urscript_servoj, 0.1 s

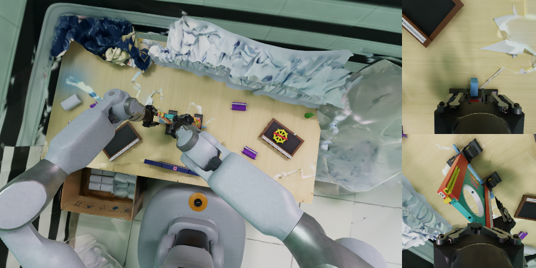R joints -126 -81 84 88 -52 33 -10, 568 134 237, 38 39 -84, -80 60 -8, 0. L joints 140 55 -71 -69 128 -10 -54, 565 232 56, 1 -24 -97, 100 1 1, 29. Camera 473 15 987, 6 2 -100, 15 -99 -1
servoj([-2.1916, -1.4140, 1.4724, 1.5278, -0.9014, 0.5695, -0.1699]) # right
rq_move(255) # right
servoj([2.4453, 0.9627, -1.2409, -1.2014, 2.2344, -0.1677, -0.9407]) # left
rq_move(183) # left

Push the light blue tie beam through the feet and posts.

servoj([-2.1739, -1.4126, 1.4802, 1.5201, -0.8928, 0.6006, -0.1514]) # right
rq_move(181) # left
